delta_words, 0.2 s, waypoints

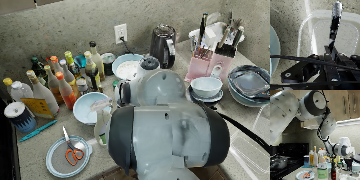R 39 821 637, -2 96 27, 28 27 -92, 8. Camera 877, -1 76 65, 100 1 0

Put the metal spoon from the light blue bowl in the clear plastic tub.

R right 2 down 14 away 6 cw 1 tipright 1 close 8
